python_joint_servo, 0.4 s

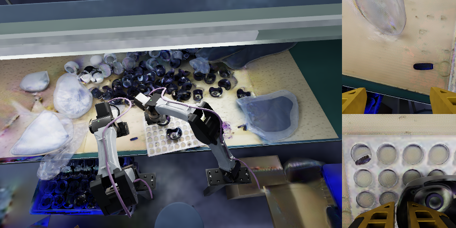R joints 51 124 100 -56 9 42, 304 113 60, 23 4 -97, 15 -99 0, 8. L joints 17 61 48 -57 1 4, 217 292 130, 33 8 -94, 23 -97 0, 58. Camera -160 41 921, 50 -1 -86, -6 -100 -2
right.servo_j([0.898, 2.168, 1.744, -0.974, 0.152, 0.731])
right.gripper.move(0.008)
left.servo_j([0.300, 1.073, 0.842, -0.999, 0.022, 0.066])
left.gripper.move(0.058)

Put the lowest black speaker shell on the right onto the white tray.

right.servo_j([0.902, 2.168, 1.729, -0.956, 0.172, 0.736])
right.gripper.move(0.000)
